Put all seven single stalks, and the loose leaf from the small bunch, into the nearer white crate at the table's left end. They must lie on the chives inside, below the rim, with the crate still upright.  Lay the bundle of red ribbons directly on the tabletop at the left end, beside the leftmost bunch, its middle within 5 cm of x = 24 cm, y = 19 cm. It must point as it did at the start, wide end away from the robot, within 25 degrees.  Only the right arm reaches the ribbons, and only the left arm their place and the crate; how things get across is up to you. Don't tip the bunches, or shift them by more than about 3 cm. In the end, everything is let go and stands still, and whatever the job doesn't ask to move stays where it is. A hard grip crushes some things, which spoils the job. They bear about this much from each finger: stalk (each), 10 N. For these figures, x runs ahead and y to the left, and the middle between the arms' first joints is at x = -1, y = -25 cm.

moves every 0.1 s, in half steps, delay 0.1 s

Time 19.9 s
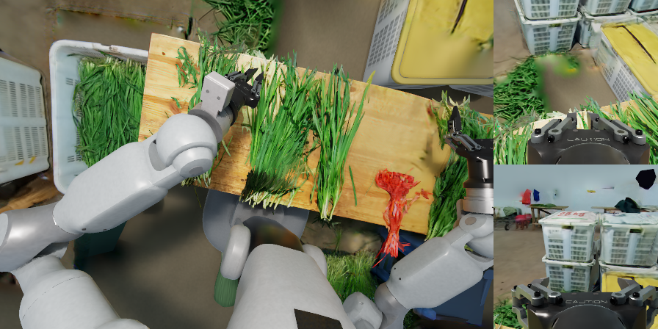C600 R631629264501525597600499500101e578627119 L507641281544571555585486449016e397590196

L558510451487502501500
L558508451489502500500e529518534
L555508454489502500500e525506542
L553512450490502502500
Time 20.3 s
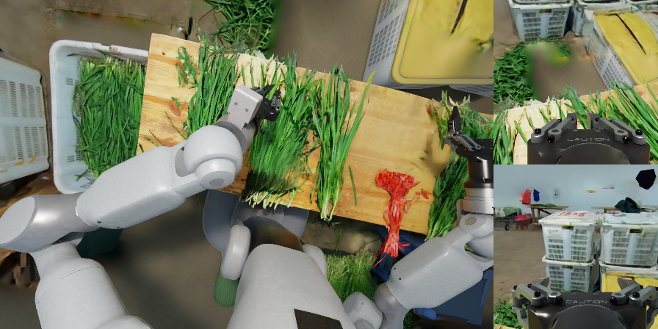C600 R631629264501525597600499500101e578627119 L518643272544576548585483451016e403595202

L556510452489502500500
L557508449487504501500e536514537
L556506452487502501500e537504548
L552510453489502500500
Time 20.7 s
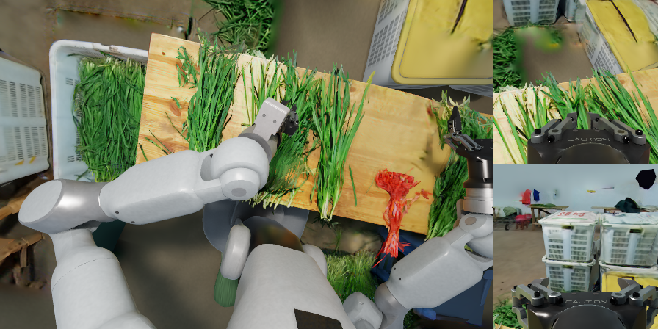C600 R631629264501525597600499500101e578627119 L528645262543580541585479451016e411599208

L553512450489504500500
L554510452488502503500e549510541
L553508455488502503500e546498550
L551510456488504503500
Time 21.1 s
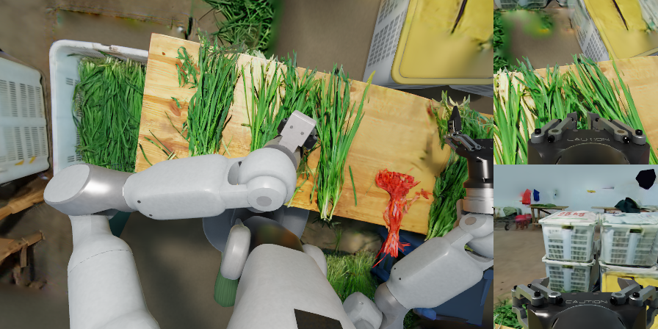C600 R631629264501525597600499500101e578627119 L539646252543583534584476452016e420602215

L552512451486504502500
L552508453487502501500e552500537
L551510456488502503500e550490544
L549512455488502503500
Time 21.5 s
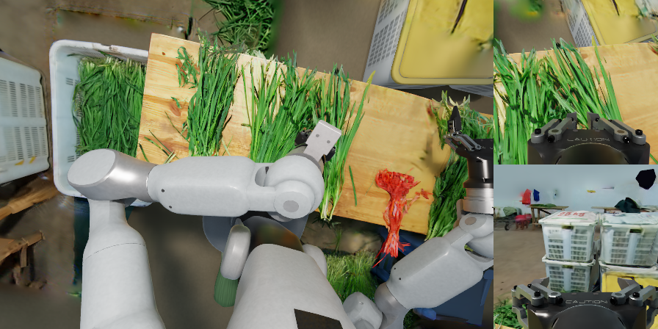C600 R631629264501525597600499500101e578627119 L550648243543587525584472453016e430603222

L546512458490502502500
L528508474494502500500e528484532
L524506480494502500500e522472539
L519508484
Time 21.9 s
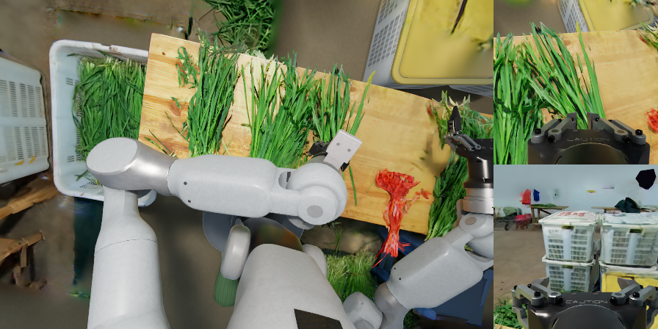C600 R631629264501525597600499500101e578627119 L558649235543588519583469454016e438603228

L523508478494500502500
L519506482e522486521
L516506487496500500500e515476526
L511506489
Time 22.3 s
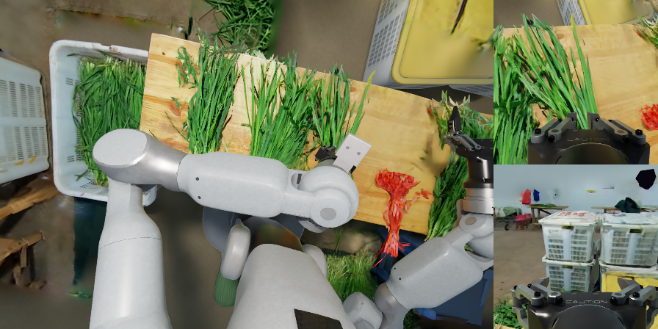C600 R631629264501525597600499500101e578627119 L562650231542589516583468455016e443600232

L509506490
L513502488498502501500e514484518
L511504489e514476524
L509504494498500501500
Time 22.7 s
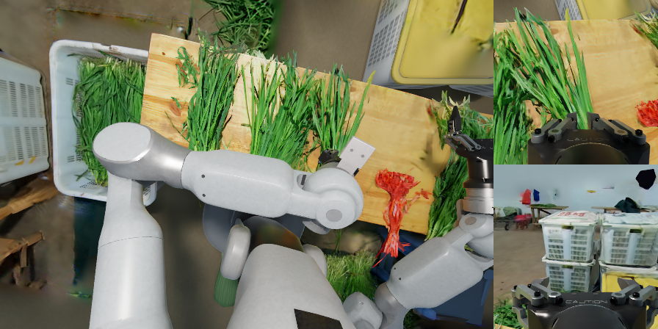C600 R631629264501525597600499500101e578627119 L564651229543589514583468455016e445598234

L504504494
hold
hold
hold
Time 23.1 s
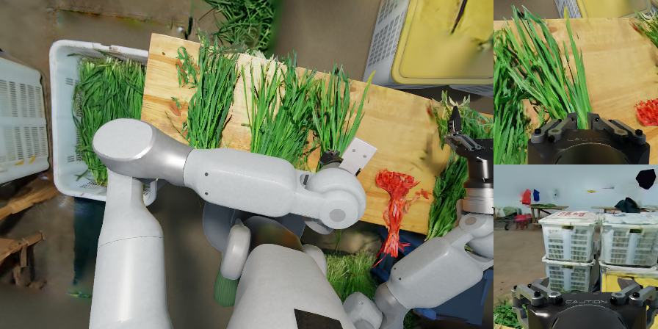C600 R631629264501525597600499500101e578627119 L564652228542590513583468455016e447597236

L522506480496500500500
L544512459491500499500
L549518450487502501500
L545520452487502501500e549498510
L548522453489500500500e550494512
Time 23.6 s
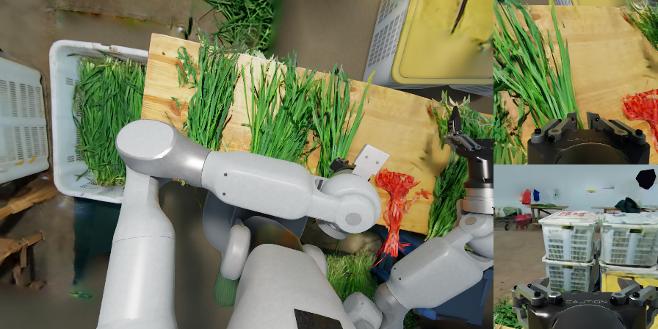C600 R631629264501525597600499500101e578627119 L572653222543590508583465456016e453599235

L545520456491500499500
L546524453490500497500
L546526453490500497500
L540524456491500499500e540502499
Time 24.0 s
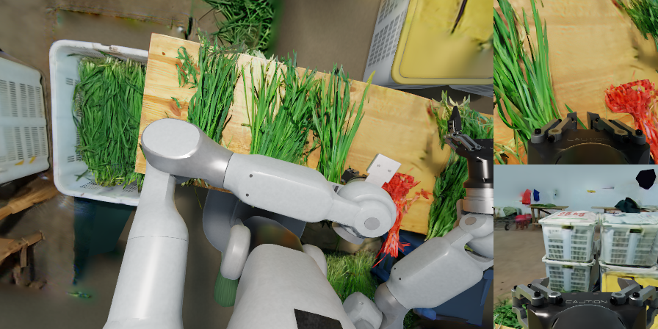C600 R631629264501525597600499500101e578627119 L581656213544590501582460459016e462600236

L524514475e527490508
L519514484497500499500
L521516478495500498500
L519516477
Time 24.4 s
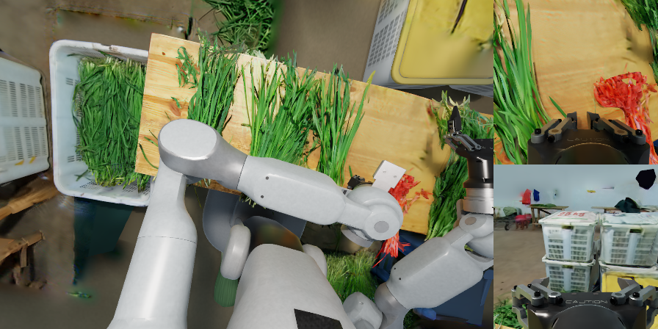C600 R631629264501525597600499500101e578627119 L589660206545589497582457461016e469601235

L515512483497498499500
L513510484e512496504
L510508487497500499500e511492506
L509506490
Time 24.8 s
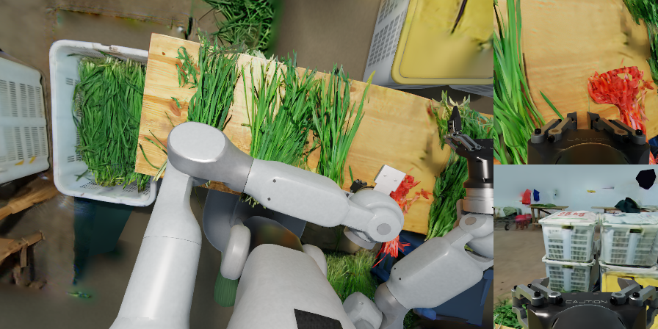C600 R631629264501525597600499500101e578627119 L592662202546588495581455463016e472602234

L509508490497500499500
L510508487
L507508491
L504504494
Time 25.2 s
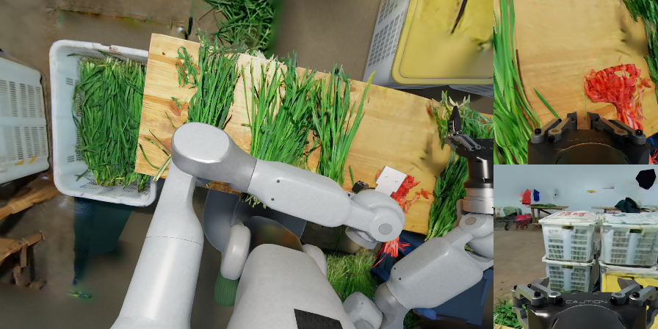C600 R631629264501525597600499500101e578627119 L594663200547588494581454463016e473602234

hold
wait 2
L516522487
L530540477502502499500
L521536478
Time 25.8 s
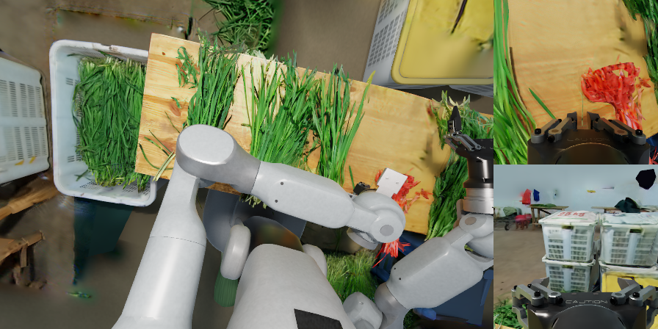C600 R631629264501525597600499500101e578627119 L596666198548588494581454463016e475603233

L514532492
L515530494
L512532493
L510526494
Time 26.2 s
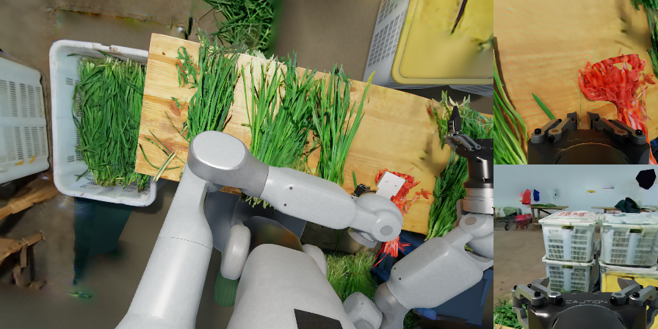C600 R631629264501525597600499500101e578627119 L600672196548588494580454462016e479605230

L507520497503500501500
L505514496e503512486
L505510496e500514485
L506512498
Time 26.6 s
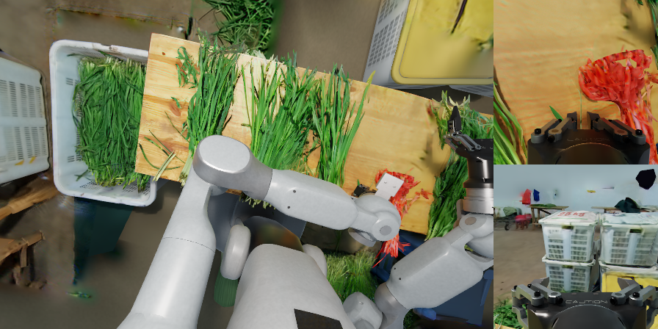C600 R631629264501525597600499500101e578627119 L601676195547588495581455462016e481607228

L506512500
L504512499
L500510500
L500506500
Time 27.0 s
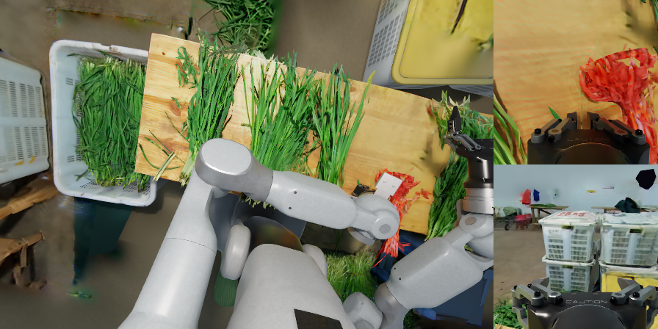C600 R631629264501525597600499500101e578627119 L602678195547588495581455462016e482608226

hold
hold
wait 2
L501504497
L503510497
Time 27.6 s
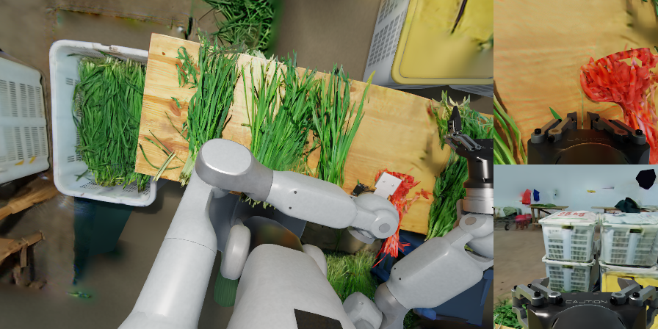C600 R631629264501525597600499500101e578627119 L602679195547588495581455462016e482608226

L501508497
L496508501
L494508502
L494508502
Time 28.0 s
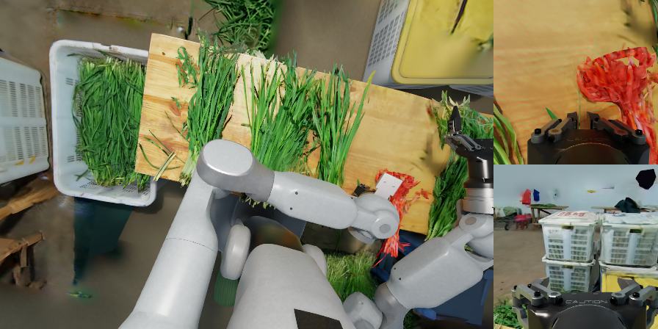C600 R631629264501525597600499500101e578627119 L604679194548588495580454462015e482608226

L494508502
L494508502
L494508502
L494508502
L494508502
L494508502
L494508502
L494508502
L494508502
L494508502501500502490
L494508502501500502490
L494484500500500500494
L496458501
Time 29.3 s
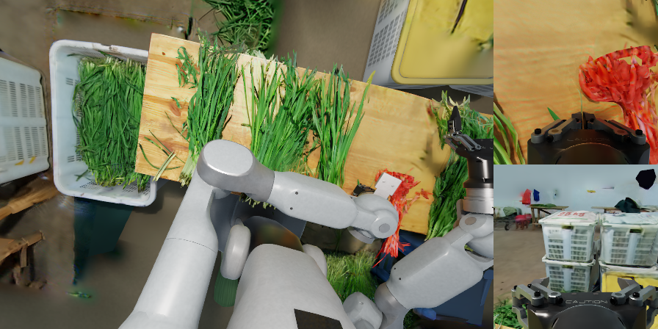C600 R631629264501525597600499500101e578627119 L603680194547588495581455462004e482608226

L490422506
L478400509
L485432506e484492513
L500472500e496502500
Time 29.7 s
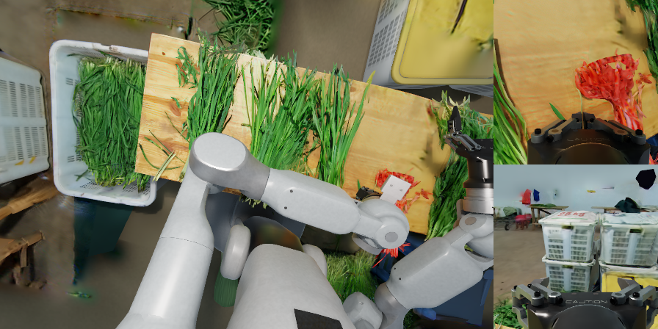C600 R631629264501525597600499500101e578627119 L599667195547588496581455462004e480606229

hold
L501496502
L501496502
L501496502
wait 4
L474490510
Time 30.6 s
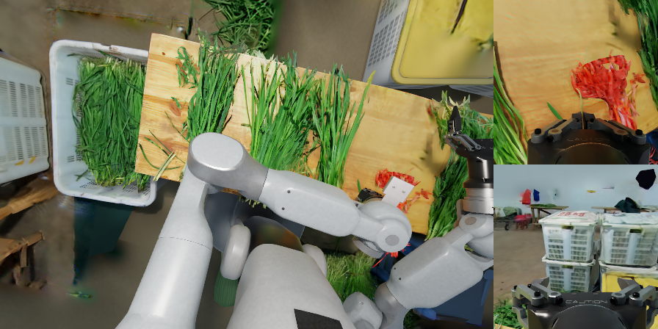C600 R631629264501525597600499500101e578627119 L599665195548588495580454462004e478606229

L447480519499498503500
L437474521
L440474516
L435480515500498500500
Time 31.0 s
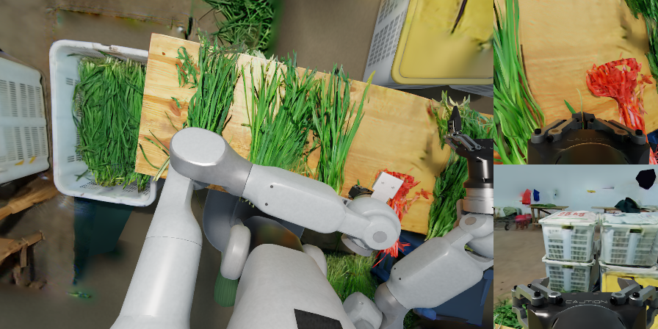C600 R631629264501525597600499500101e578627119 L589662199547588496581455463004e470604232

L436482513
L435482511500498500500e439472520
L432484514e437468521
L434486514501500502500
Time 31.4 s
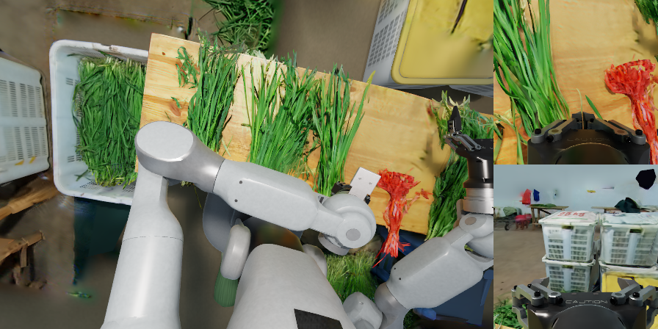C600 R631629264501525597600499500101e578627119 L577659202546589497582456464004e458601235

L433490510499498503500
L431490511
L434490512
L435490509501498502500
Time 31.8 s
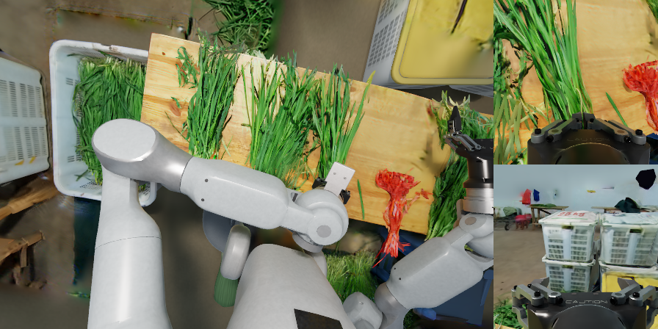C600 R631629264501525597600499500101e578627119 L561657206545589498583457466004e442596235

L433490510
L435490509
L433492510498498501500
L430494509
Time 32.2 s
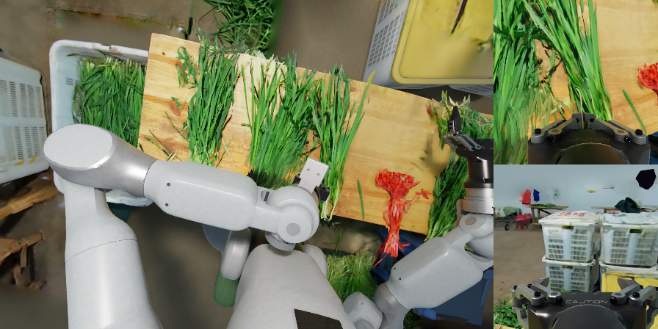C600 R631629264501525597600499500101e578627119 L548655209544590499584458467004e428590233

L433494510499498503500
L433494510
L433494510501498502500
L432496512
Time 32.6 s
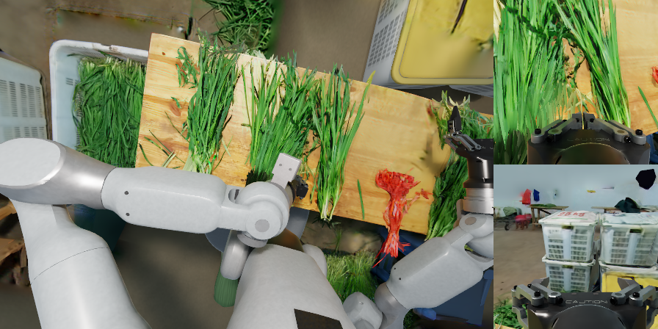C600 R631629264501525597600499500101e578627119 L534654212543590499586459468004e413582228

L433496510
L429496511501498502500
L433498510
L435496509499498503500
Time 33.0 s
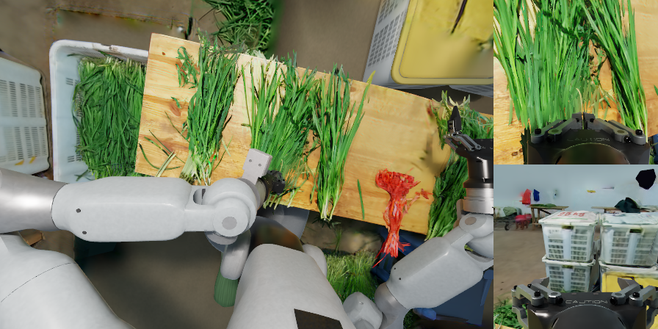C600 R631629264501525597600499500101e578627119 L519653215542591500586460469004e400571220

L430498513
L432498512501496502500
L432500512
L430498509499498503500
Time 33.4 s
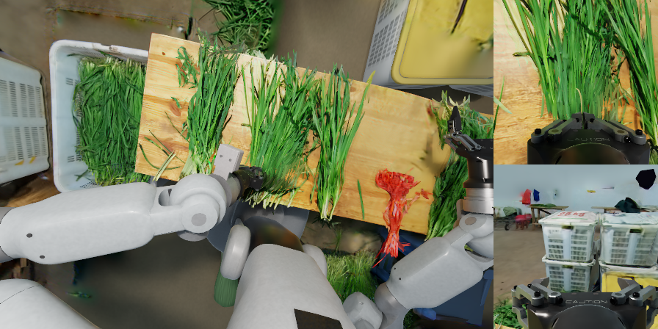C600 R631629264501525597600499500101e578627119 L506653218541591502588462471004e390559209

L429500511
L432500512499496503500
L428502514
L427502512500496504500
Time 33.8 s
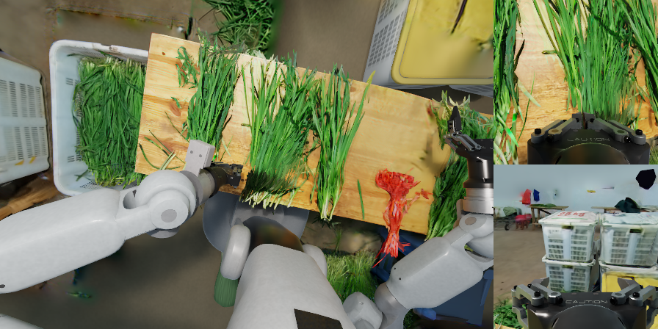C600 R631629264501525597600499500101e578627119 L492652220540592502588462472004e383547198

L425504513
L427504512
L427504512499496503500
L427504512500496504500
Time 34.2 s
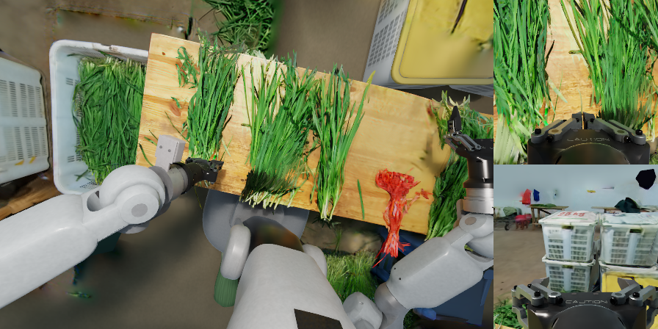C600 R631629264501525597600499500101e578627119 L478652223538592502589464473004e381537188

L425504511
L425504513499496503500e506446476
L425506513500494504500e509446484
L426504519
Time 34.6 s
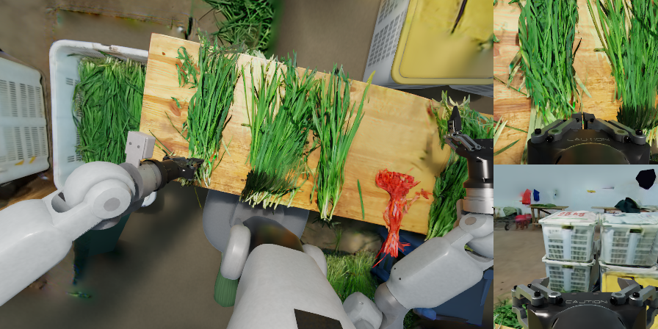C600 R631629264501525597600499500101e578627119 L464652225537593503590465475004e381527181

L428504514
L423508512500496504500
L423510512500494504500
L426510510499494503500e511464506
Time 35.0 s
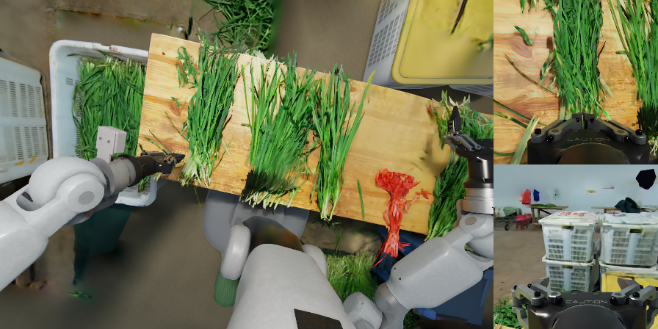C600 R631629264501525597600499500101e578627119 L450653228535594505591467476004e382520177

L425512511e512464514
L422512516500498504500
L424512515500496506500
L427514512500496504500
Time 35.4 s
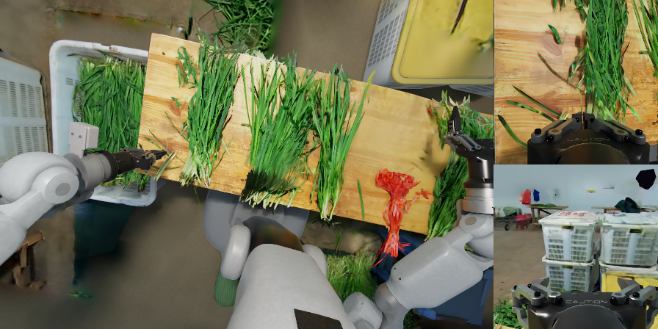C600 R631629264501525597600499500101e578627119 L436655230533594505592469478004e384515178

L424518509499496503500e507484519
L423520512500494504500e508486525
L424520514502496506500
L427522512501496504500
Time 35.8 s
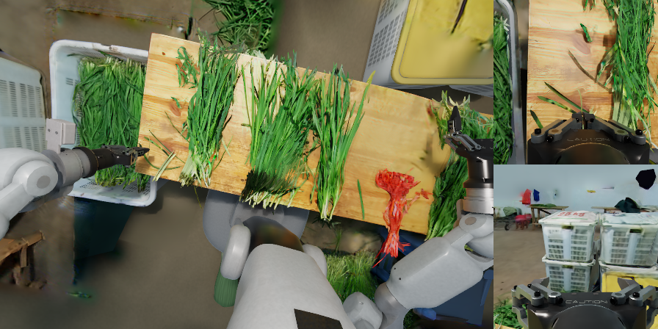C600 R631629264501525597600499500101e578627119 L422658232531595506593471480004e385513181

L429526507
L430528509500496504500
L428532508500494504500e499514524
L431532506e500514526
